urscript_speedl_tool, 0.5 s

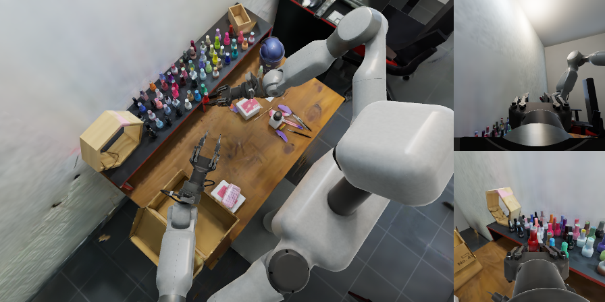R -87 1081 549, -91 42 -6, 0 13 99, 28. L -44 883 321, 33 -22 92, 94 6 -33, 44. Camera 1330, 0 96 29, 100 0 0

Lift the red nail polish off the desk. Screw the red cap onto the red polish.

speedl(in_tool([-0.089, 0.207, -0.025, -0.60, -0.10, 0.09]), a=5) # right
rq_move(216) # right
speedl(in_tool([0.000, 0.000, 0.000, 0.00, 0.00, 0.00]), a=5) # left
rq_move(128) # left
